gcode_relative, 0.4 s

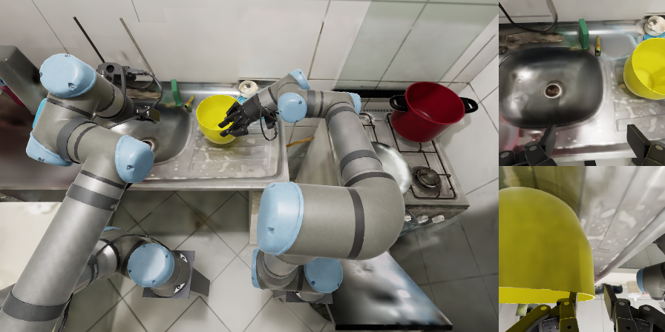R 446 73 928, -19 78 -60, -97 -23 1, 36. L 374 303 1053, 44 -1 -90, -1 -100 1, 88. Camera -100 -21 1642, 49 0 -87, 3 -100 2

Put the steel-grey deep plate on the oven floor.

T1 G91 G1 X-1.4 Y-64.1 Z30.6 A-0.9 B-3.7 C-0.7 S29.9
